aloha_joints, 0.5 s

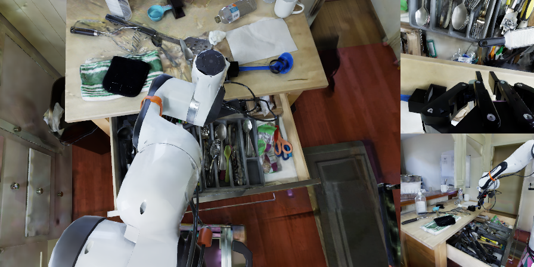R joints 10 -6 -26 -135 2 140 -35, 518 -135 91, 19 2 -98, -30 95 -4, 18. Camera 123 -124 933, 31 0 -95, 2 -100 0
[0.177, -0.098, -0.450, -2.353, 0.035, 2.446, -0.617, 0.20]

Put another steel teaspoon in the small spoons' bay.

[0.218, 0.135, -0.404, -2.082, 0.118, 2.312, -0.693, 0.21]
